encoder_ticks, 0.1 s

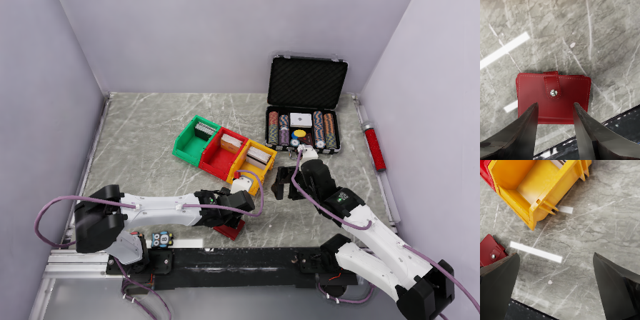R joints 33 48 34 -28 3 24, 213 -162 146, 68 35 -64, 24 -94 -26, 85. L joints -73 88 53 -31 -23 -38, 144 17 76, 50 -25 -83, -47 -88 -2, 40. Camera -178 11 960, 51 -3 -86, -1 -100 2
2423,2592,2439,1725,2087,2326,85,1221,3046,2646,1699,1785,1612,40

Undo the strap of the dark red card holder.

2423,2592,2439,1725,2087,2326,85,1218,3063,2640,1752,1760,1608,40
